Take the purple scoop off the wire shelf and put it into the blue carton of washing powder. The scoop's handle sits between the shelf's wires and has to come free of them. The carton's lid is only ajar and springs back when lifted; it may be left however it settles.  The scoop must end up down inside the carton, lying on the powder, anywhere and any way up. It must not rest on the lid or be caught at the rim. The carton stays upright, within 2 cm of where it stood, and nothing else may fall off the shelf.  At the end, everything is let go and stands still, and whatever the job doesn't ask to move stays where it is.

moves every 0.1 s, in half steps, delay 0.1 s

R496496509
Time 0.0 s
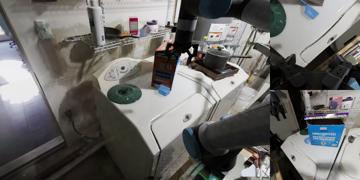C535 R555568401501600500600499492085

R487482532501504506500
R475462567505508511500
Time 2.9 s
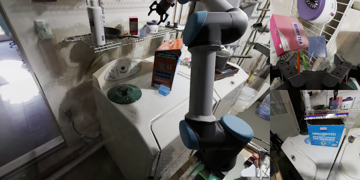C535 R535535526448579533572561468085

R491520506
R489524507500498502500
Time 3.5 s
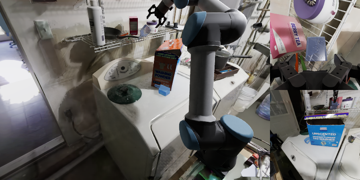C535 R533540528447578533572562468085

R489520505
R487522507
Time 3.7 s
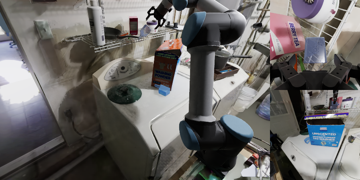C535 R532542528447578533572562468085

R489518507
R487518507
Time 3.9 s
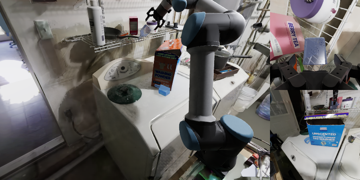C535 R531544529447578533572562468085

R485520507
R487518507
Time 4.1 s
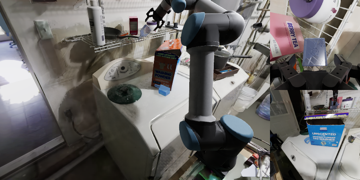C535 R530545529447578533572562468085

R487518507
R485522507
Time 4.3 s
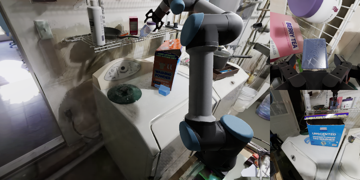C535 R529547530447578533572562468085

R487518507
R489516505
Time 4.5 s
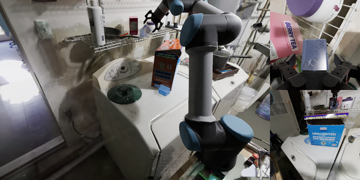C535 R528549531447578533572562468085

R489514505
R489516505
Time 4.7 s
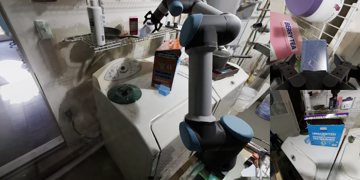C535 R527550531447578533572562468085

R491512504
R495510503
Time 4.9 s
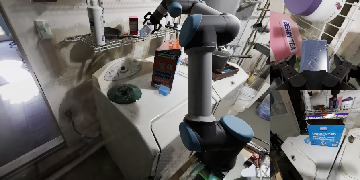C535 R526551532447578533572562468085

R495508503
R496504501500498500460
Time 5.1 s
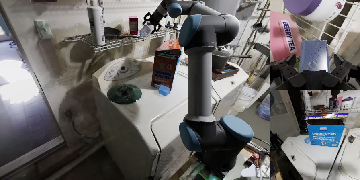C535 R526552532447578533572562468085

R498502500500498500460
R498500499502498500460
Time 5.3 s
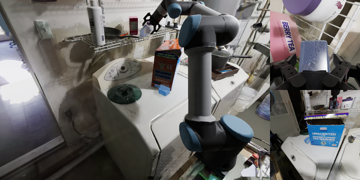C535 R526552532447578532572562468074

R498500500502500500460
R500500500500500500460
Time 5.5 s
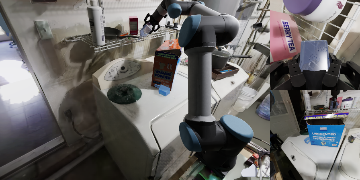C535 R525552532447578533572562469057

R500500500500500500460
R500500498500500500460
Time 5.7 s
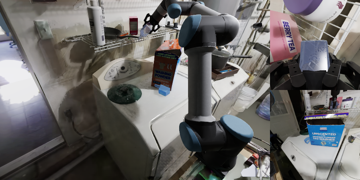C535 R525552532447578533572562469057

hold
hold
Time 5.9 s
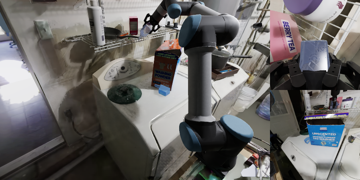C535 R525552532447578533572562469057

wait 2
R504494499
R508490498
R513482495
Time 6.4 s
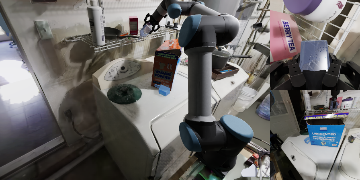C535 R526552532447578533572562469057

R517476494
R521468493
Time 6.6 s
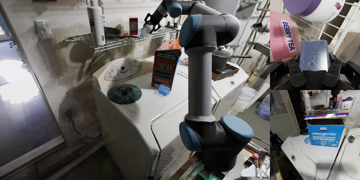C535 R527551531447579532572561469057

R521466495
R516472496
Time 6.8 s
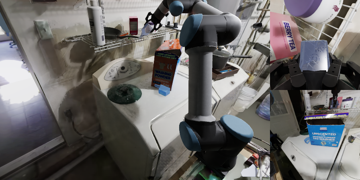C535 R528549531447579532572561468057

R515472494
R517470494
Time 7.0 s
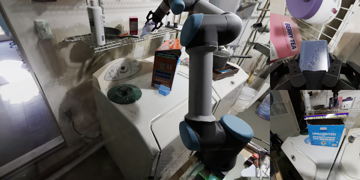C535 R530547531447579532572561468057

R515472494
R516470496
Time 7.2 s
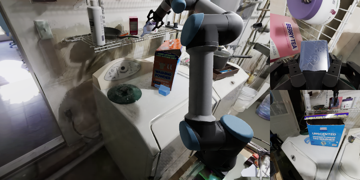C535 R531545530447579532572561468057

R515468494
R516470496
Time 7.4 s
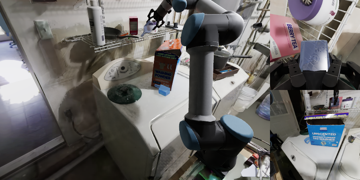C535 R532544530447579532572561468057

R513474495
R516472496
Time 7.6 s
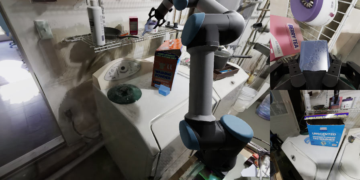C535 R533542529447579532572561468057

R513476495
R508484498
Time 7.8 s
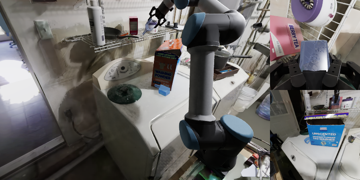C535 R535540529447579532572561468057

R502492500
R502490501
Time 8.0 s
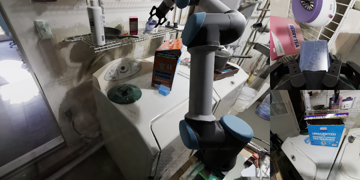C535 R535540529447579532572561468057

R502492501
R502494500
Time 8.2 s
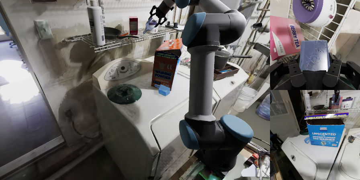C535 R535539529447579533572562469057

hold
hold
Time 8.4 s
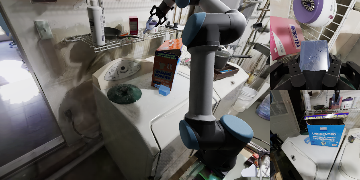C535 R535539529447578533572562469057

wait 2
R510498498499502502490
R535492490495510505490
R572482475490522510490
R609474458483534516490
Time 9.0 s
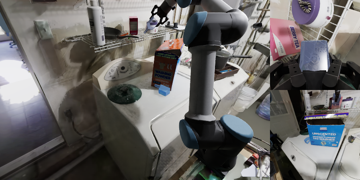C535 R539538528447578533570563465057

R638472439478544521490
R656472419475552526490
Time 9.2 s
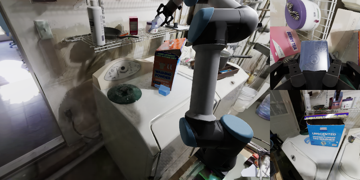C535 R550535524446577535562564454057

R663476399472558531490
R661482381472564537490
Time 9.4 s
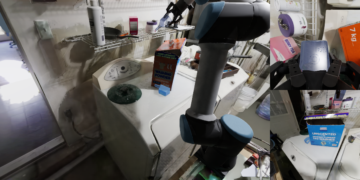C535 R564533516446575538547564440057

R652492366472566539490
R636506358473568541490
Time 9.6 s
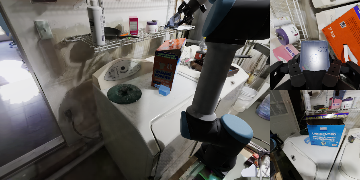C535 R579532505446572542526563426057

R616516354473568543490
R596530357473568545490
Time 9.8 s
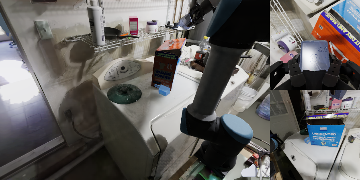C535 R592532492446569548501558418057

R577540363478566546490
R558550376481560543490
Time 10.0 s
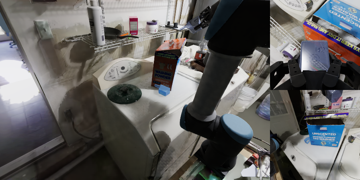C535 R600535478447566554475549417057

R541554392485554540490
R529552411486546536490
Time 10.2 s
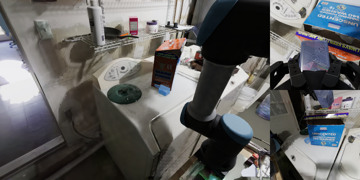C535 R605539467450562561453540421057

R519548432489540531490
R513538452493530524490
